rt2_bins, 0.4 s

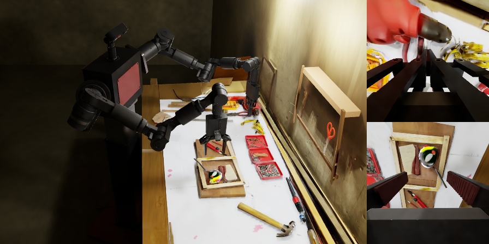R 544 -152 156, 0 0 -100, -86 -52 0, 85. L 611 457 33, 1 0 -100, 67 -75 0, 0. Camera 862 -1473 1265, -28 78 -56, 94 34 0

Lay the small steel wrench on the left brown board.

0 128 128 128 128 128 128 0 127 128 125 128 128 128 255
